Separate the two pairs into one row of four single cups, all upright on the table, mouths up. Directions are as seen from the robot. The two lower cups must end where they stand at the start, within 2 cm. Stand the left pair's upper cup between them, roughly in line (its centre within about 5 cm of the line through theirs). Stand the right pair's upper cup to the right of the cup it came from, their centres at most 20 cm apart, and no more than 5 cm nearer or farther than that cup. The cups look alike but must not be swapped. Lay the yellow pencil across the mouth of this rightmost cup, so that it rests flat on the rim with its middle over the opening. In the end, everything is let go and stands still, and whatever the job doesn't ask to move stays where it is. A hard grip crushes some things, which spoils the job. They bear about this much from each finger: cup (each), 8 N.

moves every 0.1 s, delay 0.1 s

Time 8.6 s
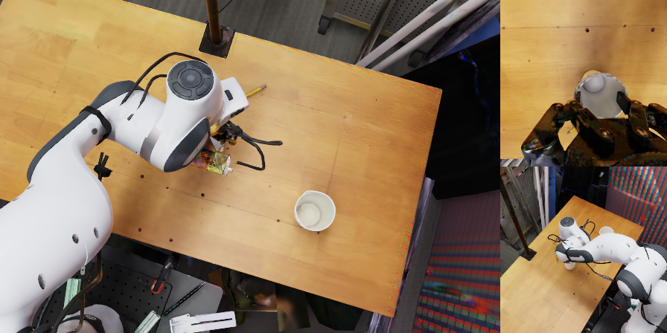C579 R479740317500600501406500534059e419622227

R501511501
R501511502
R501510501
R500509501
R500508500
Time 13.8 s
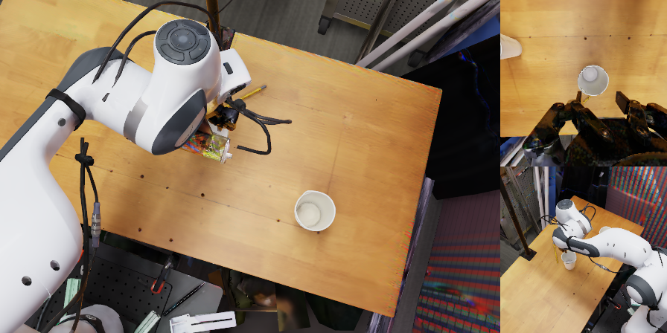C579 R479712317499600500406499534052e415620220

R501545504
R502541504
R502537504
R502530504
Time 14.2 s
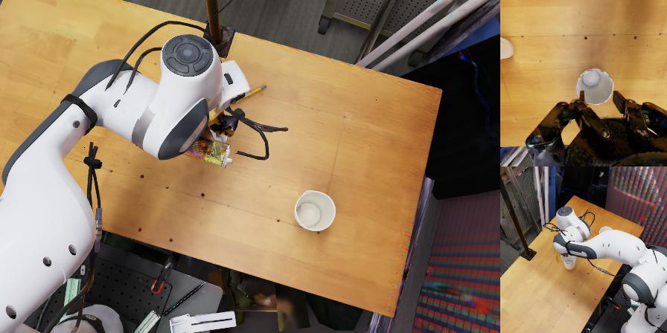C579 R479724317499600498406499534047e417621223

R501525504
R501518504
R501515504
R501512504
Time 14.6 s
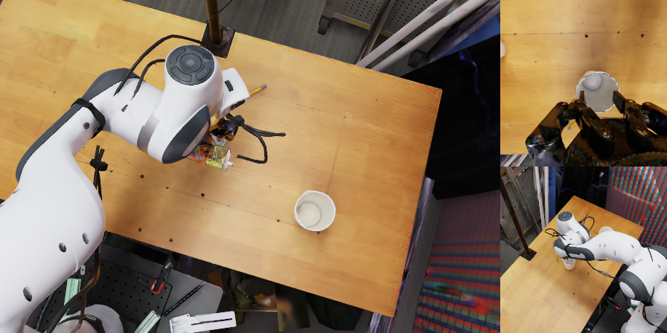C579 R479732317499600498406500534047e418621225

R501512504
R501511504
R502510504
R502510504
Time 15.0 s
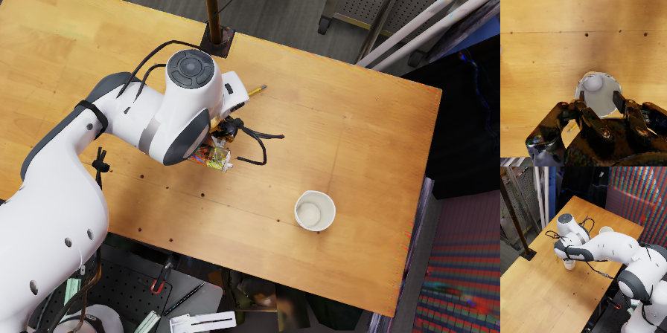C579 R479735317499600498406500534047e419622226

R502510504
R501509504
R501506504
R501503504
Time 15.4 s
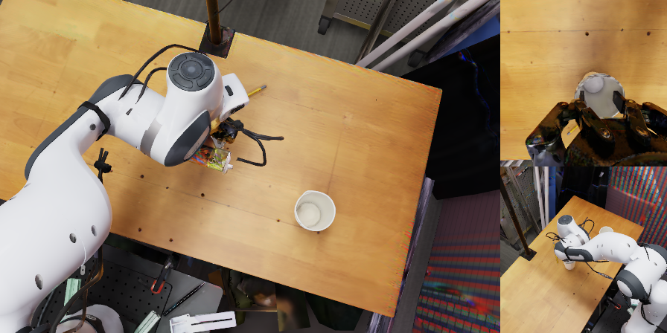C579 R479738317499600498406500534047e419622227

R501501504
R501501504
R501501503
R500501502
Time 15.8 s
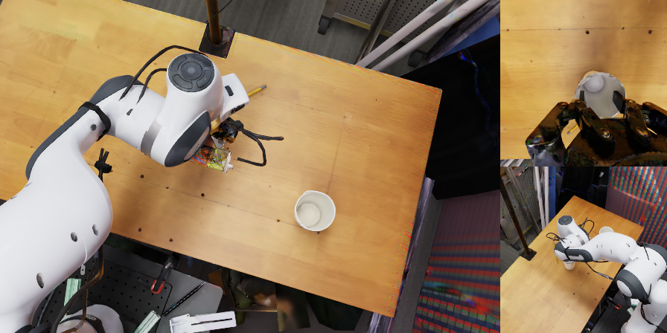C579 R479738317500600499406500534047e419622228

hold
hold
hold
hold
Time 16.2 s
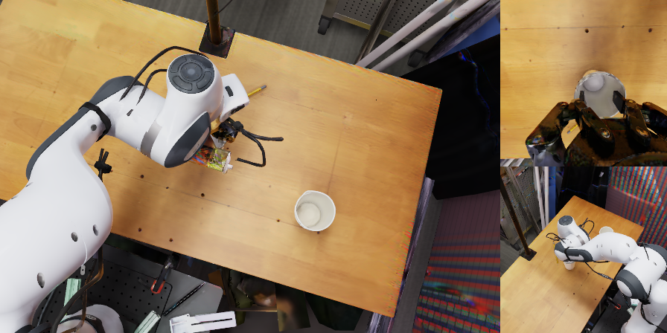C579 R479738318500600500406500534047e419622228

hold
hold
R500502500500499500511
R500504500500499500511
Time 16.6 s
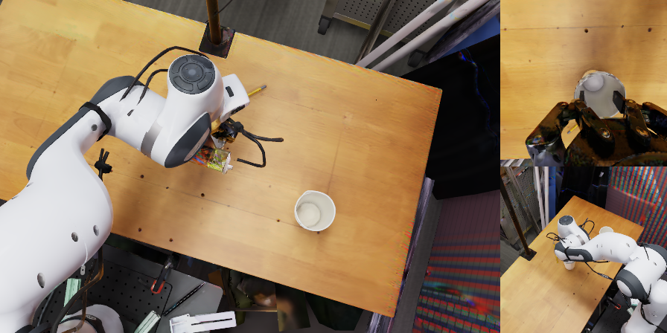C579 R479738318499600500406500534049e419622228

R500507500500499500508
R500509500
R500509500
R500509500
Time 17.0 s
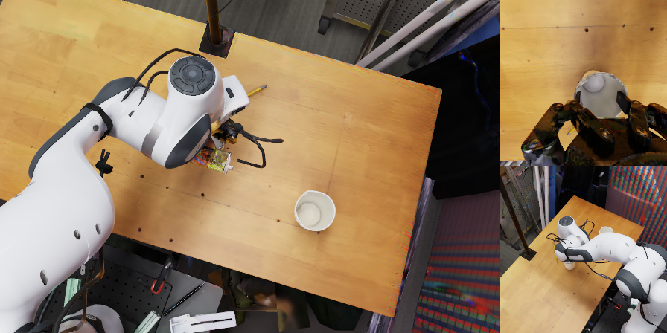C579 R479740318500600500406500534059e420623228

R500509500
R500510499
R500509499
R499508499
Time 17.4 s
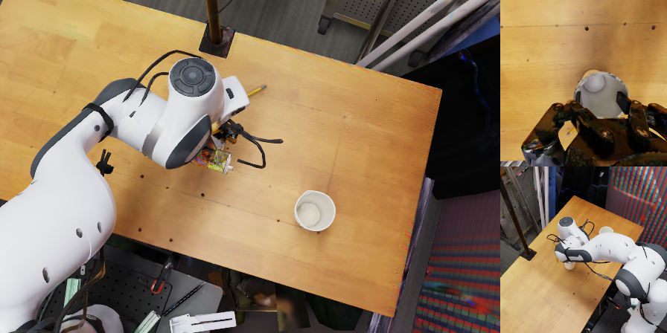C579 R479741318500600501406500534058e420623229

R499508499
R499507498
R499507498
R499507498
R499507498
R499506498
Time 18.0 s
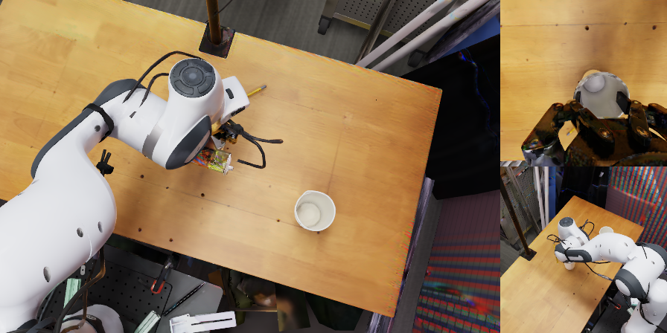C579 R479741318500600501406500534058e420623229

R499506498
R499506498
R499506498
R499506498
R499506498
R499506498
R499506498
R499506498
R499499498
R499491498
R499477498
R499464498
R499444498
R499428498
R499422497
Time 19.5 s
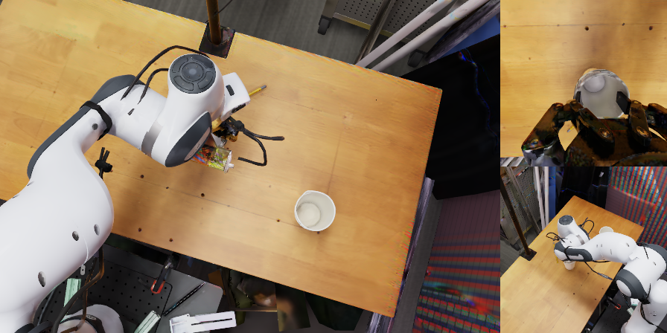C579 R479736319500600501406499534058e419622227

R499423495
R498438494
R499452493
R499468493
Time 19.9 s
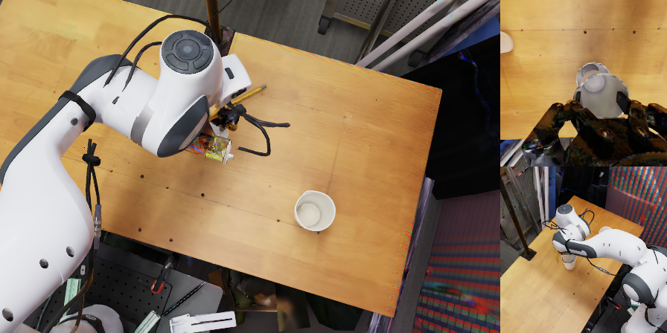C579 R479719319499600502406499533058e416620222

R499478493
R499483493
R500485493
R500484494
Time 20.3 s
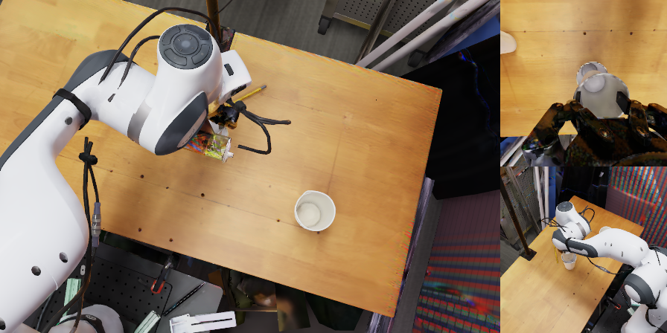C579 R479716319499600502406499533058e416620221

R500484494
R500486494
R500490495
R501495496
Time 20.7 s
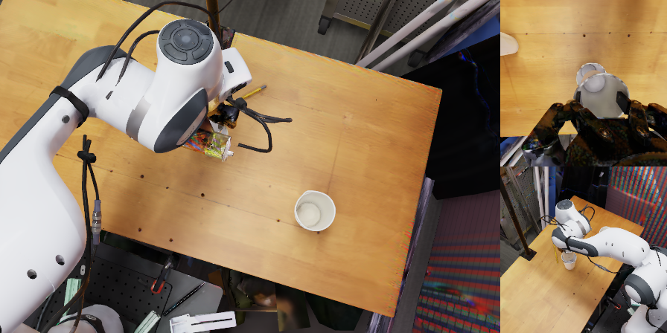C579 R479713319499600501406498533058e415620220

R501499498
hold
R500502500
R500502500
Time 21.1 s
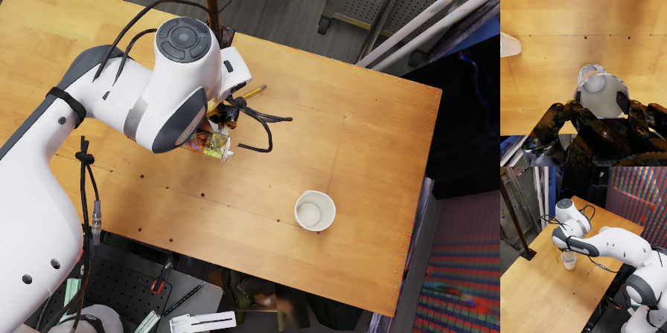C579 R479711318499600500406499533058e415620220

R500502500
R500502500
R500502500
R500502500
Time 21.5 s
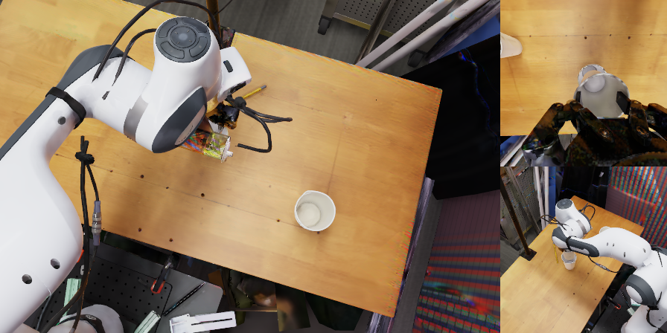C579 R479711318499600500406500533058e415620220

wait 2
R509502494
R518501489
R529501481
R537501476
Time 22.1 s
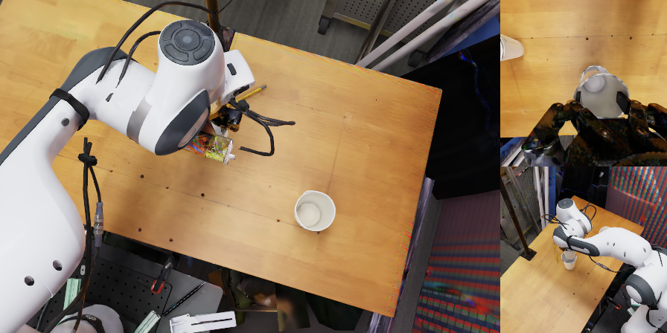C579 R481712316500600500406500535058e415620219

R540501474
R541501473
R540502474501497501500
R541503474501497500500
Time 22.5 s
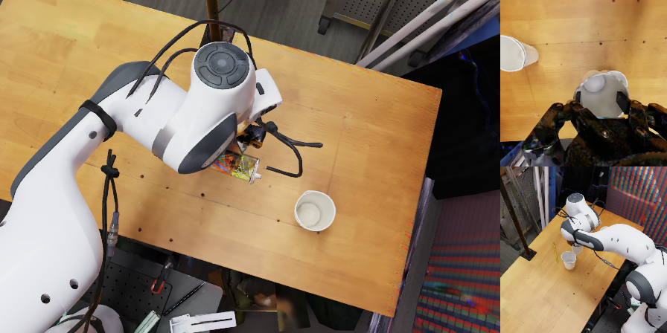C579 R493712307500600499407500536058e417620218

R530502483501497500500
R528510486501497500500
R529517488502497500500
R530521488502497500500
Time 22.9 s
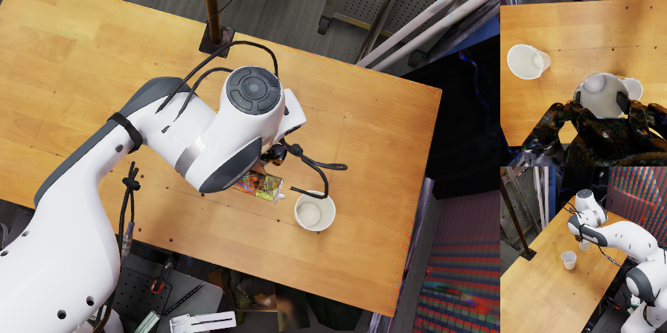C579 R501713299499600498407500537058e419620218

R528532491502497500500
R522540495503497500500
R514535500503497499500
R508537504504497500500
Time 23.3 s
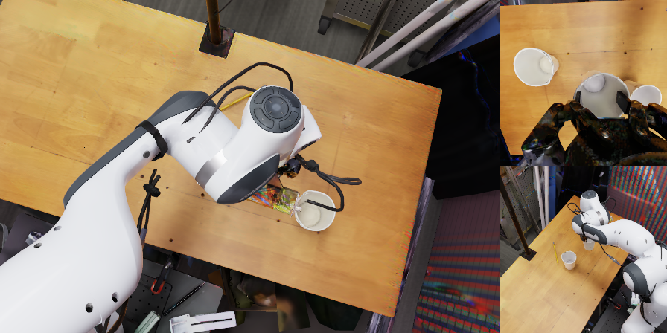C579 R508722294499600497407500536058e422621221

R504534505504497500500
R503527505505498500500
R503524505505498500500
R503521505505498500500
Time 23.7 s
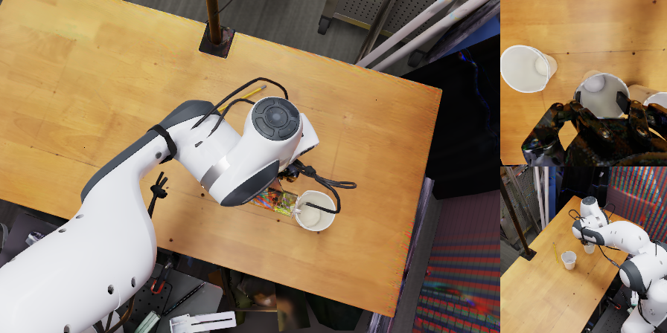C579 R508732294499600496406500535058e425622224

R504519505505498500500
R504514505504498500500
R504512505504499500500
R504511505504499500500
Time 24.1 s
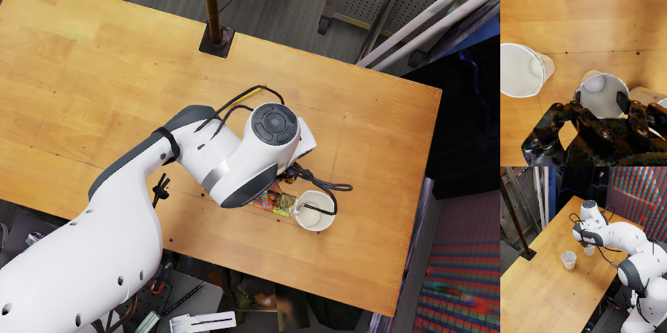C579 R508737294499600496406500535058e426623225

R504511505505499500500
R504511505505499500500
R504511505505498500500
R504510505504498500500
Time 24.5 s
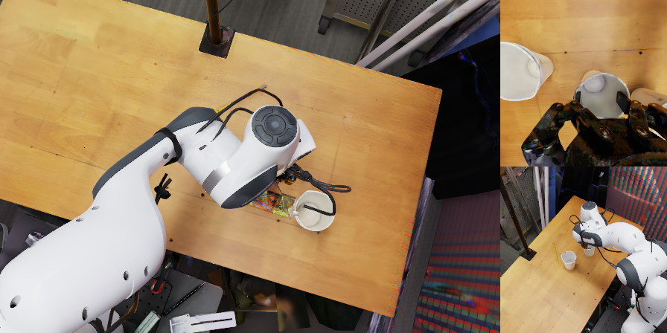C579 R508740294499600497406500535058e427624226

R503507505504498499500
R503504505504499499500
R503502505505499499500
R503501505504499500500
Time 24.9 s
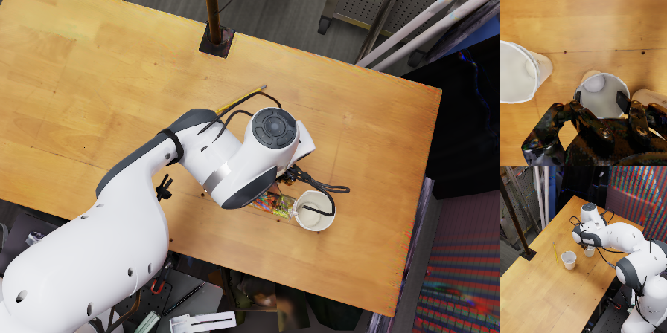C579 R509742294499600497406500535058e427624227

R503501505504499500500
R503501505504499500500
R503501504504499500500
R502501502
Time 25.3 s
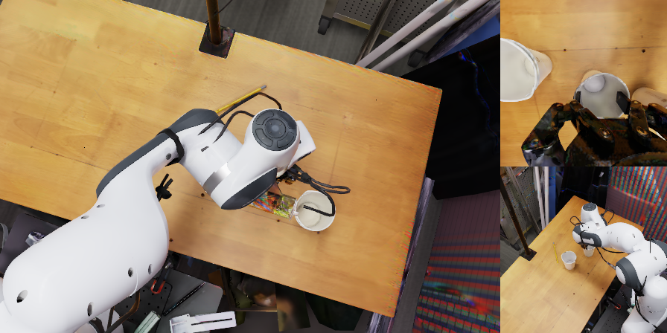C579 R509742295499600499406500535058e427624227

hold
hold
hold
hold
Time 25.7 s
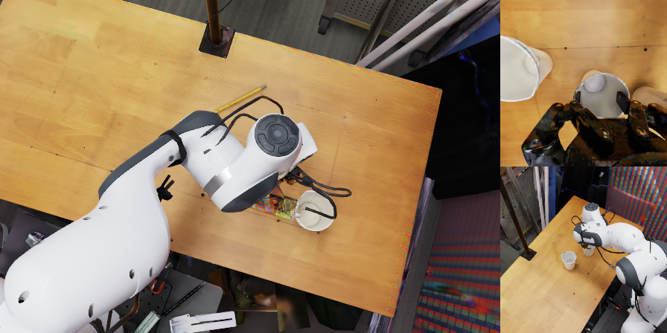C579 R510743295499600501406499534058e427624227

hold
hold
hold
hold
R500500500500500500490
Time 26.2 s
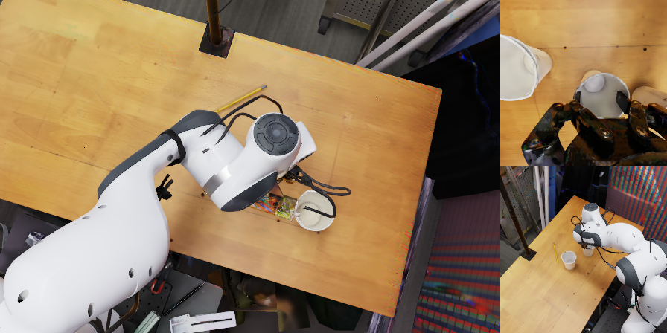C579 R509743295499600501406499534058e427624227

R500500500500500500490
R500500500500500500492
hold
hold
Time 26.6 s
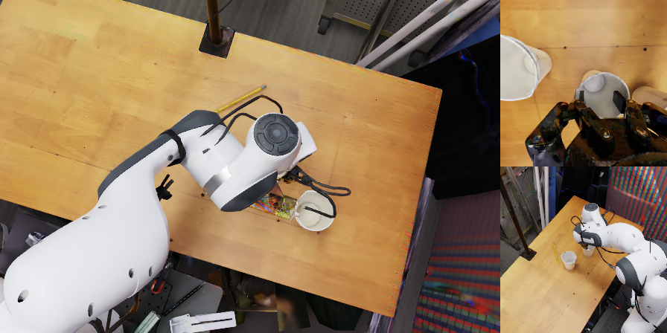C579 R509743295499600501406499534048e427624227

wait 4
R500490500
R500481500
R508466495
R514452489
R524458479
R532469472
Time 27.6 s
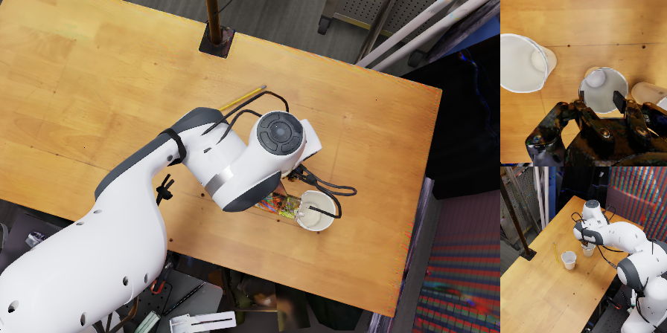C579 R512736295500600502406499535048e427623225

R535483469
R537493469497499502500
R538497471497499502500
R535499477497499502500
